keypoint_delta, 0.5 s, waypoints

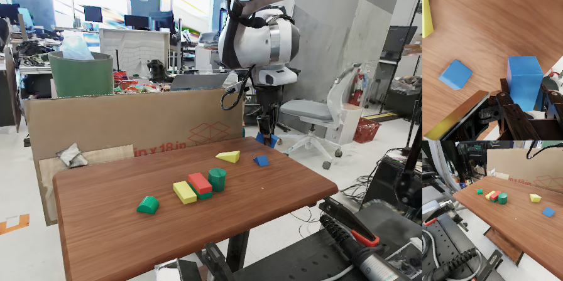R 196 298 724, 16 98 -7, 41 -1 91, 29. Camera 339, 3 40 92, 100 -8 0

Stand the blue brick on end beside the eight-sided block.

R514484460392487544354487496
